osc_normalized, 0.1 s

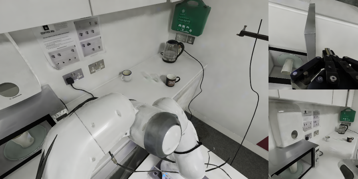R 246 681 271, 39 10 -91, -27 96 -1, 0. Camera -16 332 770, 54 -51 -67, -70 -72 -1

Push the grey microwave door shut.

[-0.004, 0.002, -0.021, 0.000, 0.000, 0.000, 1.00]
